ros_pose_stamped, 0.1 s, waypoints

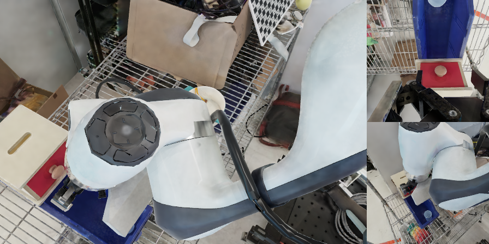R 689 301 273, 47 1 -88, -3 100 0, 78. Camera 393 402 847, 29 -45 -84, -84 -54 0
pose: {position: {x: 0.6894, y: 0.3007, z: 0.2726}, orientation: {x: -0.015, y: 0.970, z: 0.003, w: 0.242}}
gripper: {position: 0.0785}

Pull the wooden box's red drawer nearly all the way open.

pose: {position: {x: 0.7257, y: 0.3039, z: 0.2409}, orientation: {x: -0.016, y: 0.970, z: 0.003, w: 0.242}}
gripper: {position: 0.0707}
